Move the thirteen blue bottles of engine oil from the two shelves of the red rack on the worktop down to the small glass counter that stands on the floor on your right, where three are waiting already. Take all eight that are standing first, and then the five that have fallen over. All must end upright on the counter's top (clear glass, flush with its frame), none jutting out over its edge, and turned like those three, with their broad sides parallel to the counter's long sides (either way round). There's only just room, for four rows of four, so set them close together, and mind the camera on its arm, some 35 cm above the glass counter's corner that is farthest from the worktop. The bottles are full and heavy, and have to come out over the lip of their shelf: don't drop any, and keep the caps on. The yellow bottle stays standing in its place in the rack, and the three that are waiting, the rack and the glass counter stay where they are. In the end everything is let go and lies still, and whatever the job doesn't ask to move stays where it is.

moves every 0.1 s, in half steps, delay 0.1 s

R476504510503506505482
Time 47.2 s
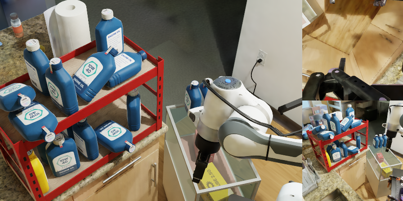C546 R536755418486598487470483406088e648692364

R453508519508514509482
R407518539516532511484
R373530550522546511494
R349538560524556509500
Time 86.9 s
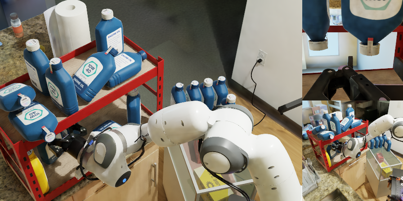C546 R410770476424506564436500423068e550700410

hold
R504498499
R504498499
R504498499
R504498499
R504498499
R504498499
R504498499
R489500509
R475504522
R456506537
R440512549
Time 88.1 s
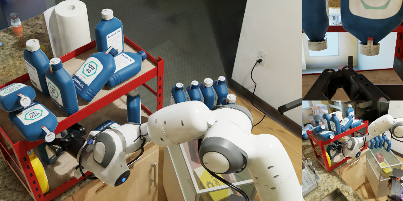C546 R409769477423506564436499423068e549701411

R437518552
R437522550
R446522540
R455518531505500497500e471556529
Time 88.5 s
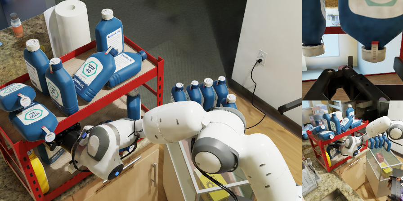C546 R402770483423506564436497423068e546706414

R467514521505500497500e479542521
R476510512505500497500
R483508508
R486508504
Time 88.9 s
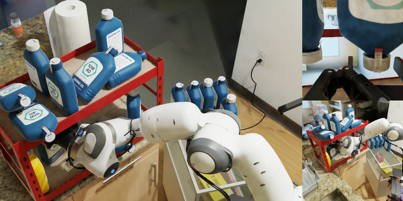C546 R399771486423505564436498423068e544711416

R487508502
R489508503
R491508503
R493506502
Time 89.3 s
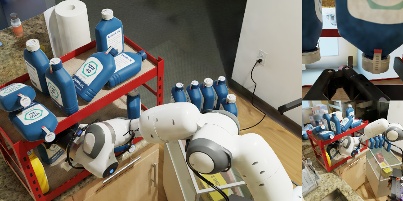C546 R398771486423505564436499423068e543712417

R497504503
hold
hold
hold
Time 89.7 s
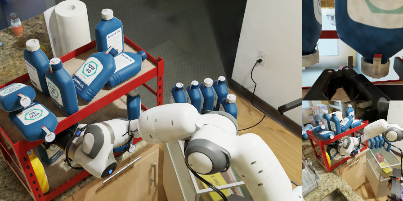C546 R397772486423505564436500423068e542713417

hold
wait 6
R502500499500500500460
R502500499500500500460
R502500499500500500460
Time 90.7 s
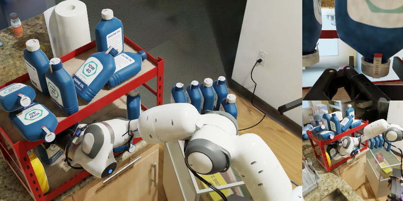C546 R397772486423505564436500423060e542713417

R502500499500500500460
R502500499500500500460
R502500499500500500460
R502500499500500500460
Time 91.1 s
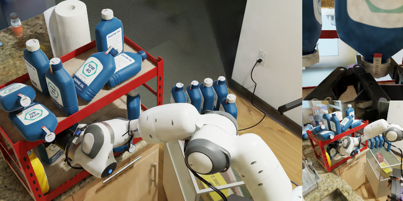C546 R397772486423505564436500423042e542713417

R502500499500500500460
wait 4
R511492484
R519484470
R526474454
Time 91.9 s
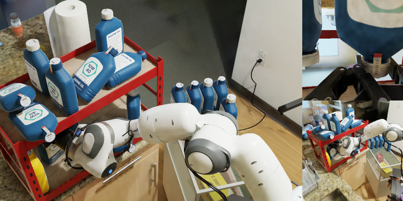C546 R398772486423506564436500423042e543712417

R532466443
R542456437501502502490
R548444437503506503490
R574426453505518504490
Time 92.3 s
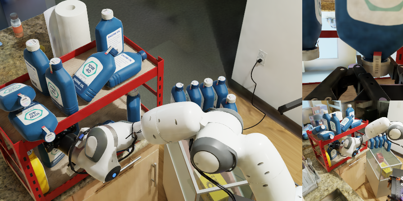C546 R402772479423509564436500423042e546706414

R596408470507528504490
R616392482511536505490
R626382489513540506490
R634382477515544506490
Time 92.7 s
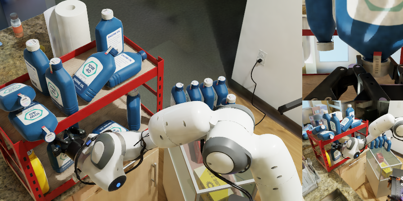C546 R414769475432512573427499432042e552697408

R640388464515546506490
R645406434515546506490
R648422410515544506490
R654436408515546505490
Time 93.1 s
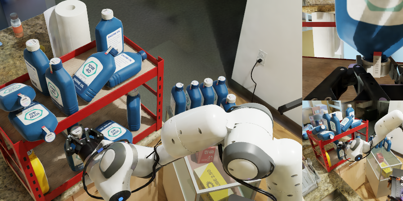C546 R434763469451512586413500451042e561687398

R660444416515548505490
R668450447515550505490
R672452476515552505490
R670454504515554505490
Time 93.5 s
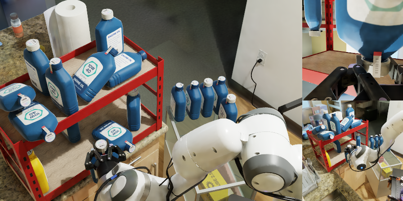C546 R459766457474512596403502474042e567682388

R666456524515554506490
R659460534514552508490
R653464539514552508490
R651468547512552508490
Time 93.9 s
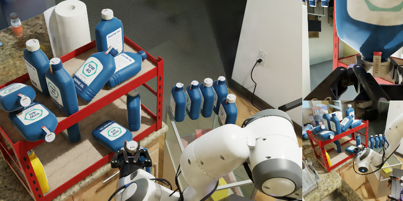C546 R486769460503510599400505502042e571680385

R650470551512552508490
R648474556512552508490
R645476560514552508490
R641482565515552506490
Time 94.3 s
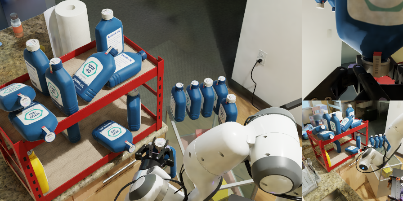C546 R512774467530510595405505530042e572680387

R636488568513552504490
R630498574513550504490
R627506579512550501490
R621512584512550501490
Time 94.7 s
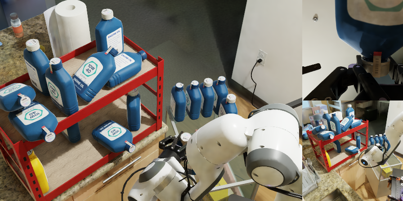C546 R536778476554510584416504554042e572681392

R618516587513552500490
R611520596515552500490
R605522602515552498490
R602526607513552498490e449562593
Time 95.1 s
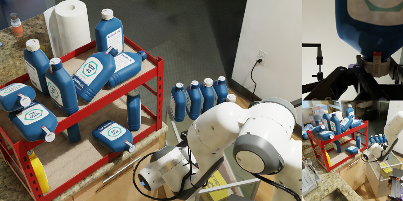C546 R559786487573510568432504573042e569684401

R599530611514554496490e450572598
R595534616512552495490
R592538619512550495490
R590542620511548497490
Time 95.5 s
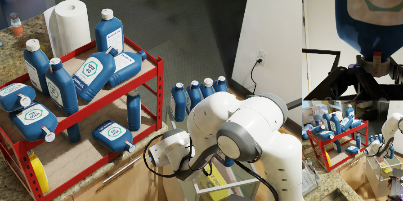C546 R579794499588509546454504589042e565692415

R590540620509546497490
R576532610508540494490
R562524602506536493490
R538512584504526493490
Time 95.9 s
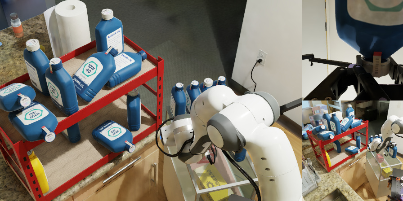C546 R596804512596509525475502597042e564703429

R521502571504520493490e479568544
R501486552504512493490e479548523
R488476540504506493490
R480468534504500493490
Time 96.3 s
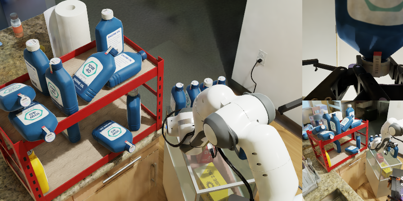C546 R603809518599509514486501599042e564712436

R477464529504500493490
R479464527505498491490
R485468523504500493490
R492476514502500492490
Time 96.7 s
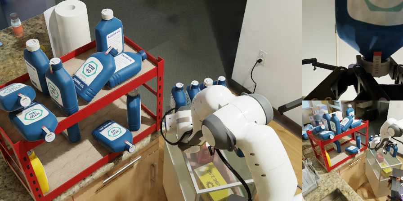C546 R601807520599508515485501599042e562713436

R498486506502502494490
R504494501
R504500499
R502502499
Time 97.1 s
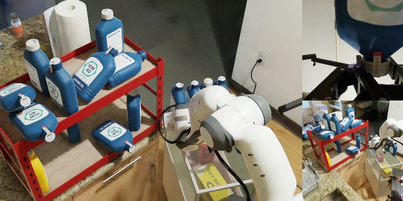C546 R600805522599506514486500599042e561714436

R501500498
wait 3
R506504500498500508490
R514510502498500514490
R510516507497500516490
R505520510497500516490
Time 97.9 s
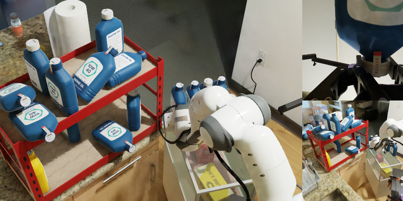C546 R601806522599506514486500599042e561714436

R499520510498500514490
R492520512498500514490
R491518510497500512490
R494522507497500512490
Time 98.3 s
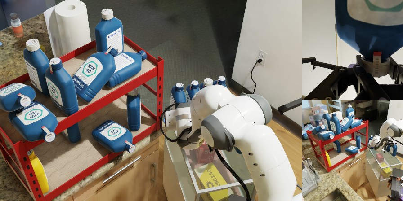C546 R601807523599509513487500599042e562714437

R496528505497500510490
R499530504498500508490
R499528504498500508490
R498526506498498508490
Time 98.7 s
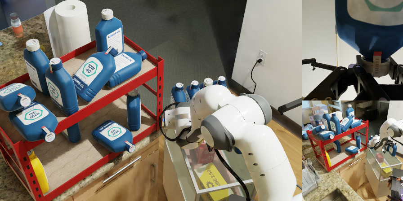C546 R601807523599510513487500599042e562714437

R498522506498498508490
R498520506500500508490
R500518506500500508490
R501516504500500506490
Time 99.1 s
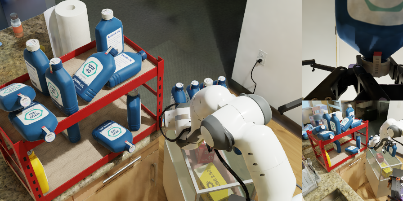C546 R600809524598511513486500599042e562715437

R501510502
R500506500
hold
R498504499
